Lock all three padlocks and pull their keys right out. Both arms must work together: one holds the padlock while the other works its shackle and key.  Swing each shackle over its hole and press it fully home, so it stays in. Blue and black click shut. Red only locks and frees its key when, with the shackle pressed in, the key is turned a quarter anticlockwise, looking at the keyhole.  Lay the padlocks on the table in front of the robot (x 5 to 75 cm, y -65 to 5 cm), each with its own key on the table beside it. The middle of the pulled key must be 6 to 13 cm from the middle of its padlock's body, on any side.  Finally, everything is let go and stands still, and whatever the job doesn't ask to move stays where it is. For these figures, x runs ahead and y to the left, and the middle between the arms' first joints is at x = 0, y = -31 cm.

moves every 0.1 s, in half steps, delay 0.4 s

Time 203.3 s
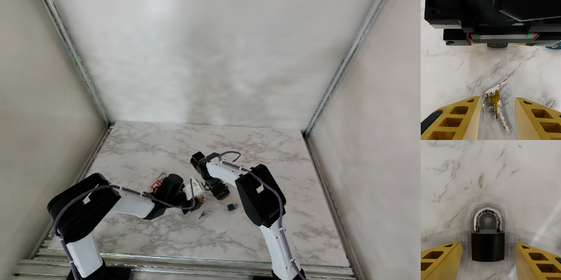C546 R516702365530594516548500412051 L494697353570561537547501412031

R508386498 L469386486
R508396498 L473398490
R514422491 L480442493
R517446485 L484494493494500504500
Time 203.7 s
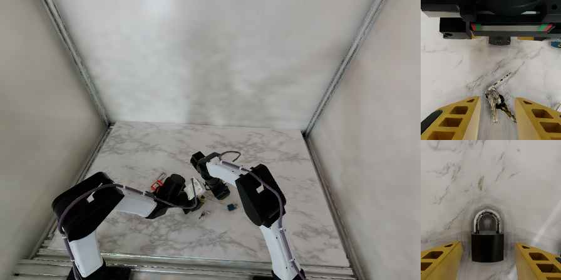C546 R516701365531594516548499412051 L494697353568563537548500412031

R513454487 L484512493492500506500
R510456493 L488504497
R508456496 L490500499
R506458500 L492498500
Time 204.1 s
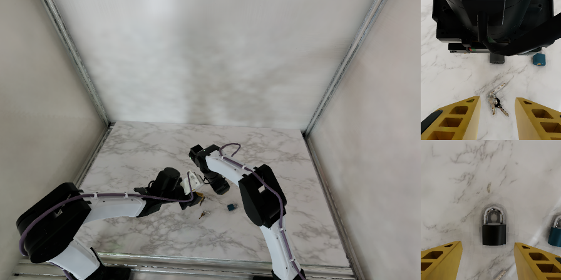C546 R515693366531594515548498412051 L493682352570559539548501412031

R504468502 L494494502
R504484502 L498492502
L500490500
R500506500 L502490498
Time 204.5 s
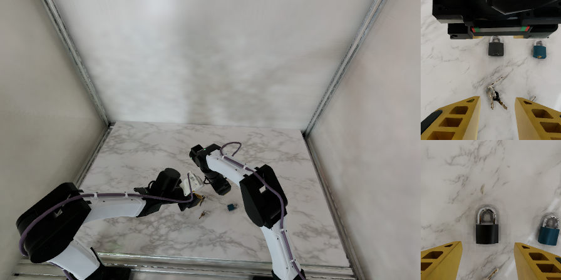C546 R516690364532594514548496412051 L492684351569562538548500413031

R498506500 L504490498
R498506500 L502494500
R498506500
R498506500
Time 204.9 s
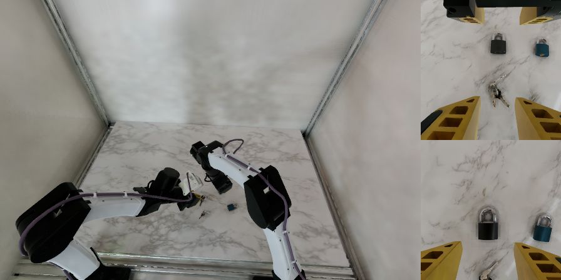C546 R517686365532594515548498412051 L491685352568562538549499413031

R498506500
R498506500
R498506500
R498506500
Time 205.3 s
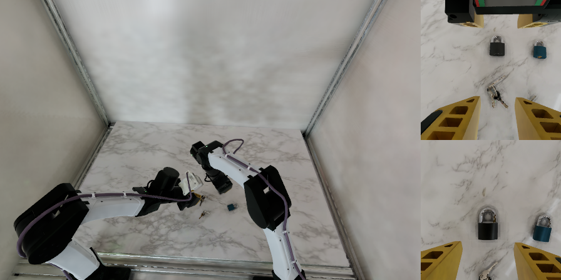C546 R517686365532594515548498412051 L491684351569562538548499413031

R498506500
R498506500
R498506500
R498506500
R498506500
R498506500
R498500500508488508495 L478502505491494511526
R498492500519476513495 L455504513479488519526
R500480496525470519500 L429504520473484526514
R490454509533466524500 L415504521472482530500
R481446519536468526500 L418516507472486528500
R479454517534468526500 L414526499470488530500
R481464509531466524500 L410528497470488532500
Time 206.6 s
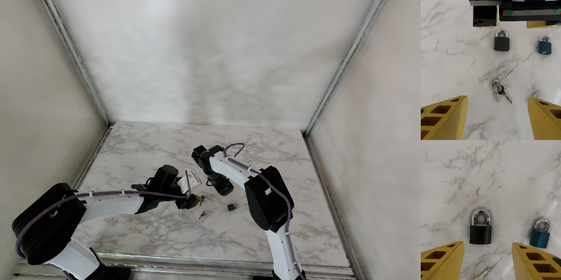C546 R519690362531594516553497415047 L488683353565566537552498414056

R480468505529468522500 L418522499472488530500
R478462507531468524500 L416520501472486530500
R475458510534466526500 L410526501472486532500
R476460507531468524500 L412534499472486532500
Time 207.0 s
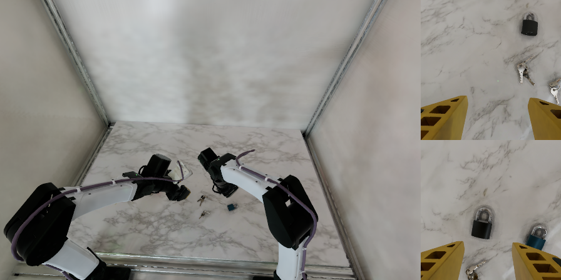C546 R520685361520593532564512424047 L476683359554577535560495420057

R476458507533468524500 L408544499470484536500
R474458508535468524500 L410552495468484536500
R476460507533470524500 L414550495468484536500
R475462514527476522500 L435542490474490530500
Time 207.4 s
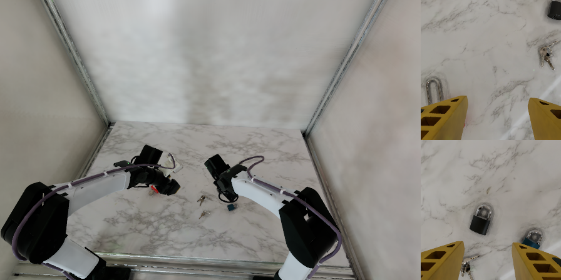C546 R521684358510590543573522435047 L464681362543584532567494426057

R475458516529476522500 L445544487474490530500
R477460511531474522500 L451546485474488530500
R480460503533474520500 L451548487474486530500
R477456509531476520500 L453544487476486527500
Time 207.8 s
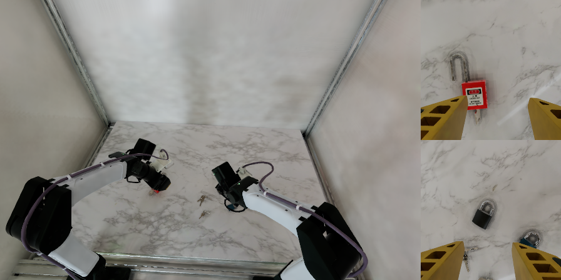C546 R522682355500585552579532447047 L452683366531591528574496433057

R475452512533474522500 L463536484479488521500
R475452510535474522500 L473530482483490517500
R478452503537472522500 L479528481485492513500
R474450508533474520500 L483526483485492513500
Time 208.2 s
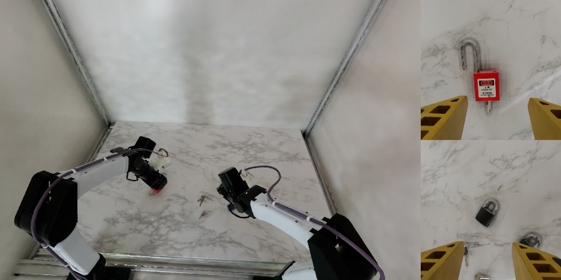C546 R522681354492581559582539457047 L447686367521595523576499435057

R475448510541470522500 L485526483485492511500
R473446510547466523500 L485526483485492511500
R474450508543470521500 L487524485488494509500
R469442516555446489500 L491516486492496506500
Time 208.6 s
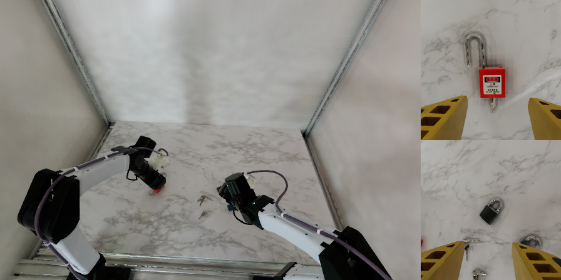C546 R523681352484574565583545469047 L445687367518596522577500436057

R465436522571424456500 L496506494
R469440520584408429500 L500504496
R471442516593400414500 L502504498
R469436516577424439500 L502502498
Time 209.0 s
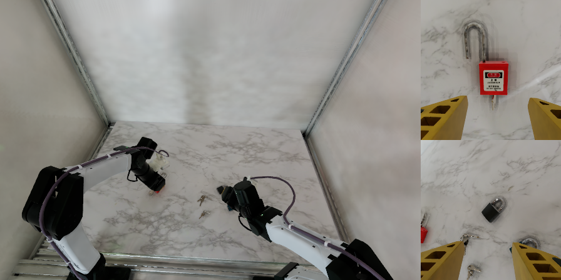C546 R524681350475567570585550483047 L444689365513598517579500439057

R469434516558448466500
R469436516542468492500
R473444512530478502500
R477448509525484509500
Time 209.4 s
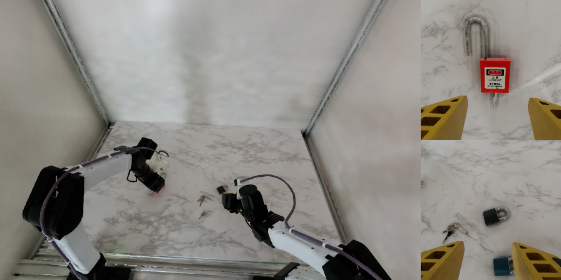C546 R523682351468559574595516528047 L443690365512598516580500440057

R478452507521486511500
R482456507519490511500
R486464507515494511500
R490474507511498509500
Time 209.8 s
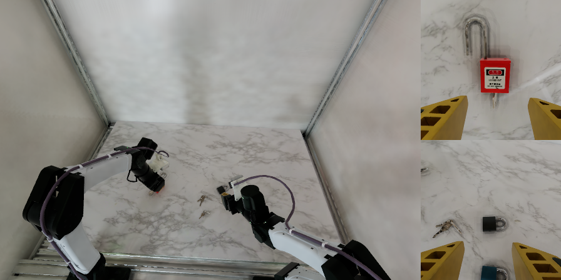C546 R522679352464554576590499543047 L443690365512598516580500440057

R496484504506500506500
R500492504
hold
hold
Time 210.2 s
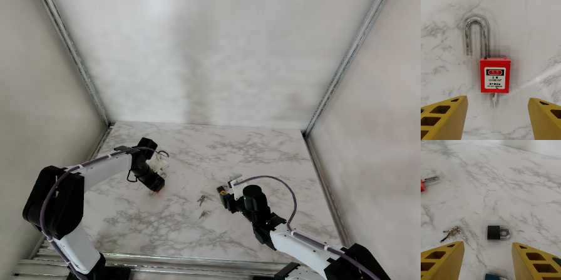C546 R520675352459548578588499547047 L443690365512598516580500440057

R502504498
R502504498
R502504500
hold
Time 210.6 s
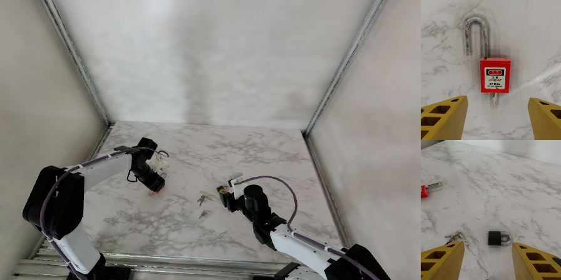C546 R519673353458545579588499548047 L443690365512598516580500440057

hold
L500520504
L500536506
L500548506
L502548508
L505538514
L505526516506500498500
L505524516506500498500
L505524514
